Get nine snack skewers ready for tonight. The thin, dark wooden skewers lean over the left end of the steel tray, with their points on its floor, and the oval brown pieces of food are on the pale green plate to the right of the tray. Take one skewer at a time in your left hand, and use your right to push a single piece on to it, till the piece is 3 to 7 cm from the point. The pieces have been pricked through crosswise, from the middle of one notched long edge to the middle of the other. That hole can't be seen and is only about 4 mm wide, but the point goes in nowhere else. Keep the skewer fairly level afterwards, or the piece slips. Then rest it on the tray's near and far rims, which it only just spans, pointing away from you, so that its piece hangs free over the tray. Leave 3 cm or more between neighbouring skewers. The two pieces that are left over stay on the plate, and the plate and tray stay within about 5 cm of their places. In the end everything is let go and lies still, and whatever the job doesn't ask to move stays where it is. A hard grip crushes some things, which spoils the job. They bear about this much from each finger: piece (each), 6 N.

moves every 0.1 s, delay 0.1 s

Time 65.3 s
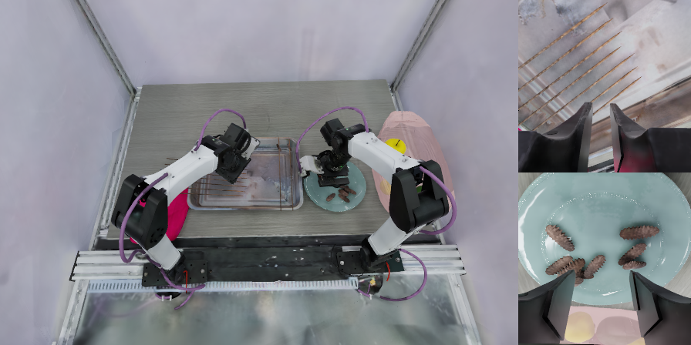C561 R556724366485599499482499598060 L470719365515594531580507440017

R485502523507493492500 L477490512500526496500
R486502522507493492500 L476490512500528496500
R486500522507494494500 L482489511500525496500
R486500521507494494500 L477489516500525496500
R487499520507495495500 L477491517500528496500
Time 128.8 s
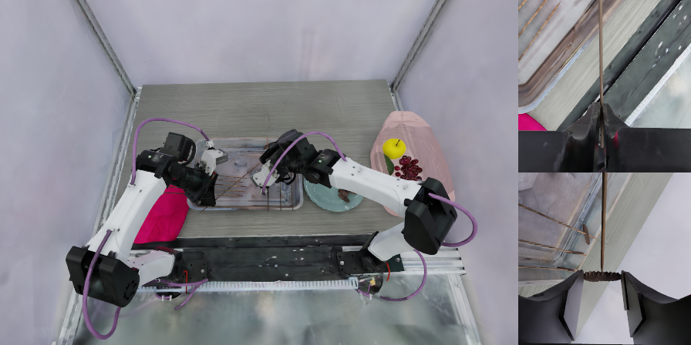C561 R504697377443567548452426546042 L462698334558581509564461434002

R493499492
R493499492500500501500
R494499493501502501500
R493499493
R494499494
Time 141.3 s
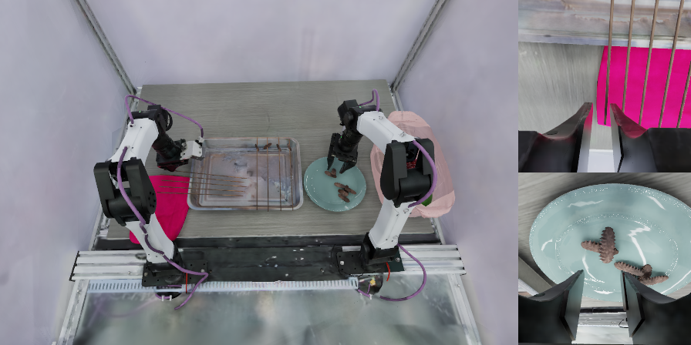C561 R561726377492600502596508473041 L421719375523597501505500400017

L510492496498504494500
L510492496499503494500
L510493496499503494500
L510494497499502494500
L509495498500502495500
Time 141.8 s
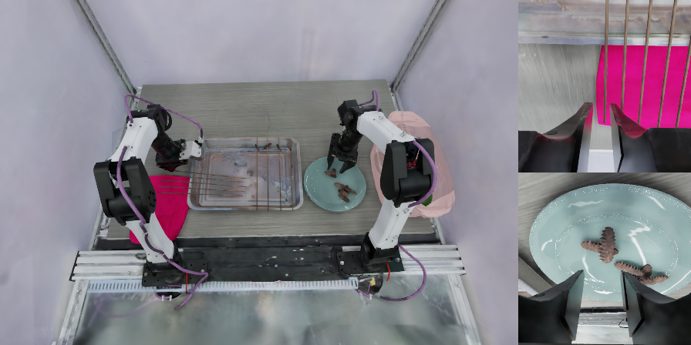C561 R561726377492600502596508473041 L421718374524597499502498400017

L506496499500501496500
L504499499
hold
hold
hold
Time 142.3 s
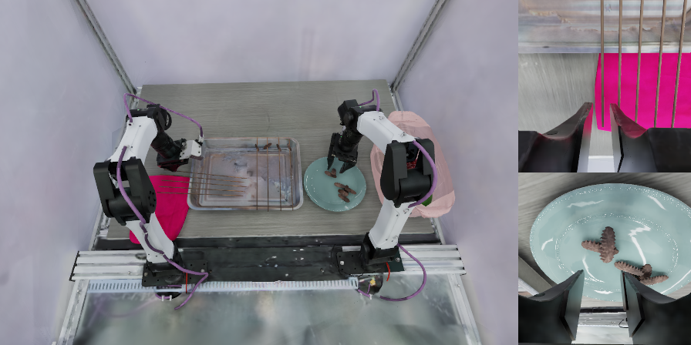C561 R561726377492600502596508473041 L423717374529596498501498400017

hold
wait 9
R502506499500501501489
R503511499501501501489
R503512498500502501492
R502514499
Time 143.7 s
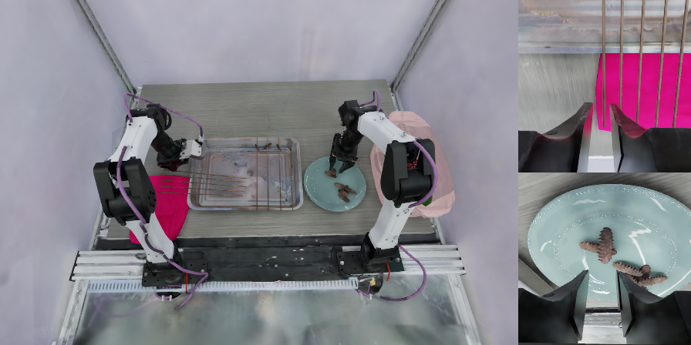C561 R562726377492600502596508472031 L423717374529596498501498400017

R500514502
R499515503
R499514502
R499515502
R499517501
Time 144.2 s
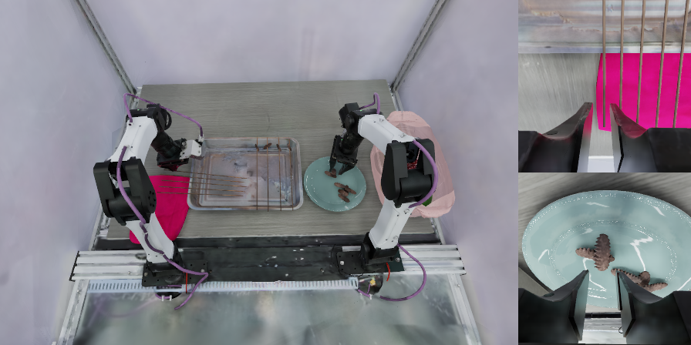C561 R562729377492600504596509472030 L423717374529596499501498400017

R500519500
R500519499
R500517499
R500516499
R500515498
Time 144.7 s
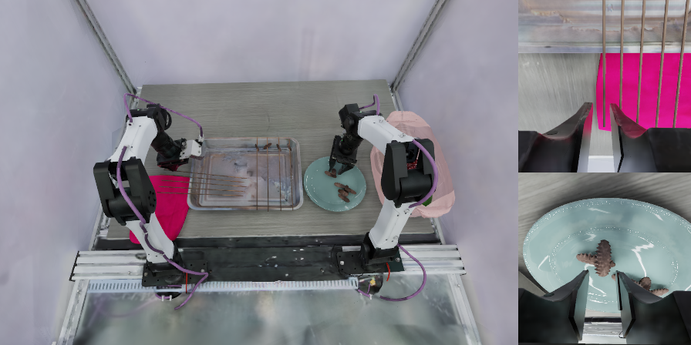C561 R562730378491599505596510472030 L423717374528596499501498400017

R500515497497500500500
R500513497
R499509498
R499503500
hold
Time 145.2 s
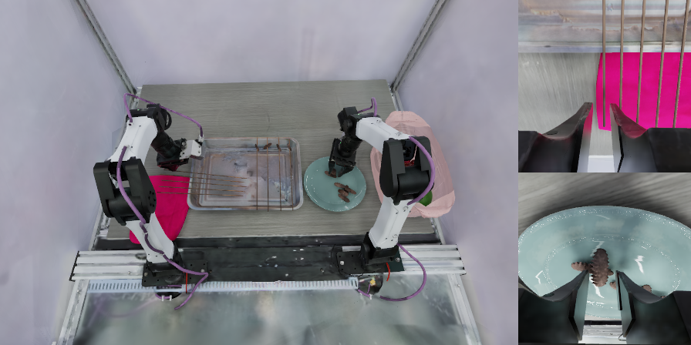C561 R562734377492600503596509472030 L423717374528596499501498400017

hold
hold
hold
R500499499500500500486
R500499499500500500486
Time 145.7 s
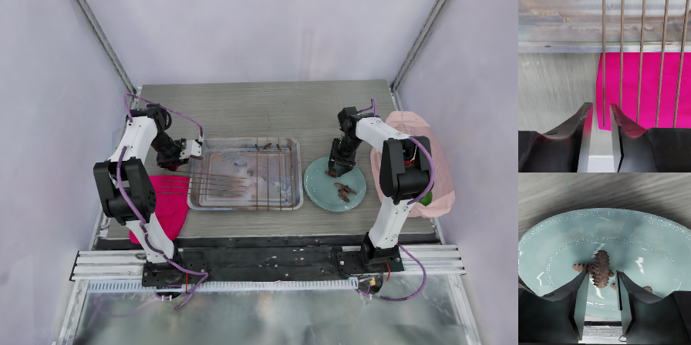C561 R562734377491600503595509472029 L423717374528596499501498400017

R500499499500500500490
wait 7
R500492500
R500486500
R499478499500499500500
R498469499501497500500
R494468496501492498500
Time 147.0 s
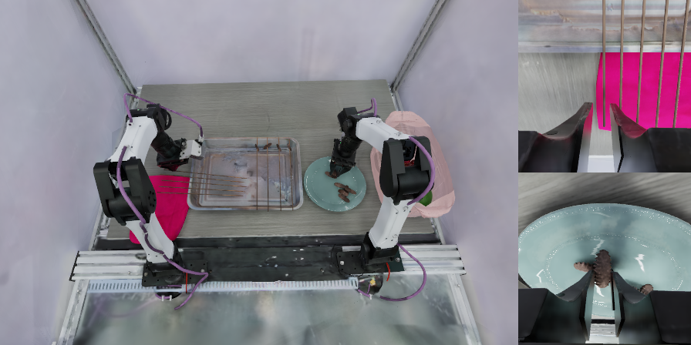C561 R562733376491600501595509472018 L423717374528596499501498400017

R490470495503486497500
R487478490503480496500
R484484485502475495500
R485488484502473494500
R486490482501473494500
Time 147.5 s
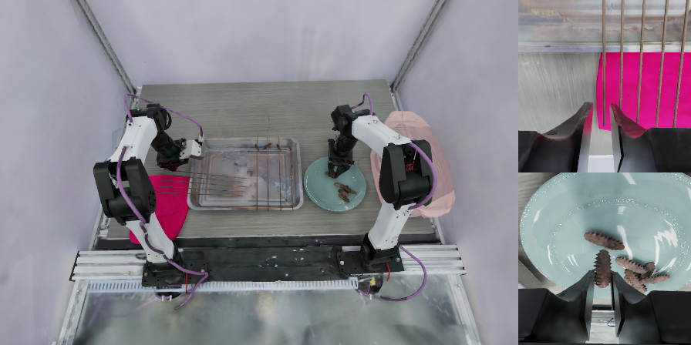C561 R558727372494600500599506489018 L423717374528596499501498400017

R490496482501477494500
R493500483500480495500
R498506489500487496500
R500509496501491497500
R501507501502495498500
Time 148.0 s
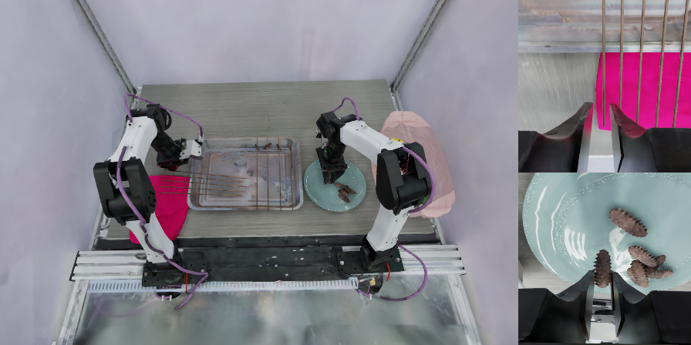C561 R554728365499600497599501512018 L423717374528596499501498400017

R499508503503496499500
R498508505503497500500
R498510505503497500500
R497509505502498500500
R497510505502498499500
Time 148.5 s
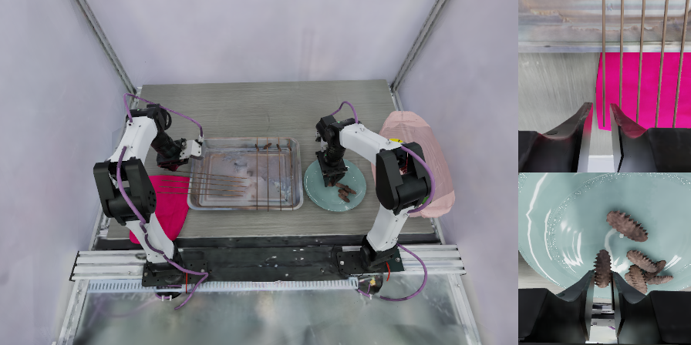C561 R555731365500600497599500514018 L423717374528596499501498400017

R497511504
R498512503
R498510502
R498508503
R498507503
